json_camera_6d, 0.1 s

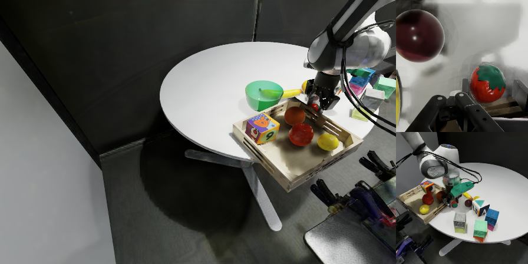R 462 -92 777, 7 71 70, 24 67 -70, 59. Camera 554, -8 -70 -71
{"arm": {"position": [0.462, -0.092, 0.777], "rotation": [0.967, -0.222, 0.124, 0.244, 0.670, -0.701], "gripper": 0.059}}

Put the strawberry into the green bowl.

{"arm": {"position": [0.463, -0.091, 0.786], "rotation": [0.966, -0.232, 0.115, 0.246, 0.680, -0.691], "gripper": 0.054}}
